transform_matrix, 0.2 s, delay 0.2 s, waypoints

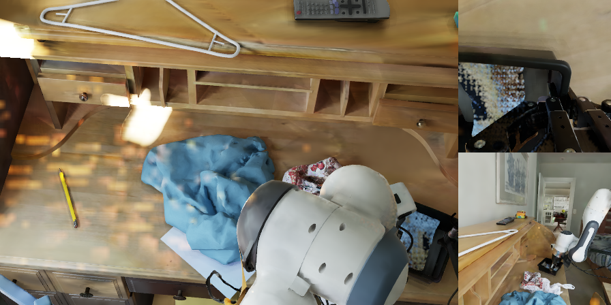R 514 -168 52, 23 -18 -96, 20 97 -14, 7. Camera -188 -26 1352, 54 14 -83, 26 -97 0
matrix: -0.953 0.196 0.231 0.514 0.154 0.971 -0.184 -0.168 -0.261 -0.140 -0.955 0.052; gripper: 0.007

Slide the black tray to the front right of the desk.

matrix: -0.953 0.184 0.241 0.537 0.142 0.973 -0.183 -0.182 -0.269 -0.140 -0.953 0.044; gripper: 0.000
